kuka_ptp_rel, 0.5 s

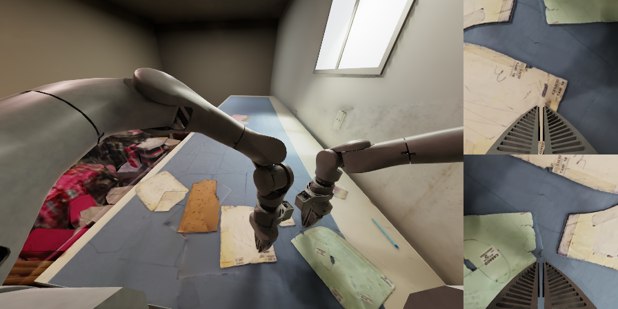R joints 46 -67 -144 -121 9 -24 56, 266 -298 39, 0 0 -100, 93 38 0, 6. L joints -33 -1 119 -97 -144 52 37, 169 -82 42, 0 1 -100, -92 -39 0, 5. Base. Camera -120 25 611, 87 0 -50, 0 -100 0

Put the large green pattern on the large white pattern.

R: PTP_REL {A1 4.08, A2 -6.07, A3 -4.66, A4 5.27, A5 -8.25, A6 15.35, A7 2.78}
R: GRIP(5.5)
L: PTP_REL {A1 1.25, A2 -8.93, A3 -0.42, A4 7.52, A5 -10.83, A6 -4.47, A7 6.16}
L: GRIP(5.0)
